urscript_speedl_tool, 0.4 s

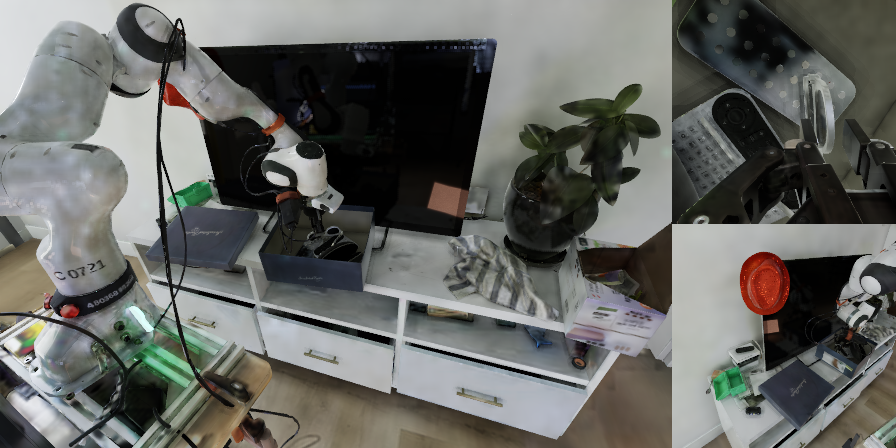R -100 627 893, -5 95 30, -26 -30 92, 26. Camera 906, -3 56 83, 100 5 0

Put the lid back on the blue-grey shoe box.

speedl(in_tool([0.001, 0.000, -0.055, 0.00, 0.00, 0.00]), a=5)
rq_move(179)
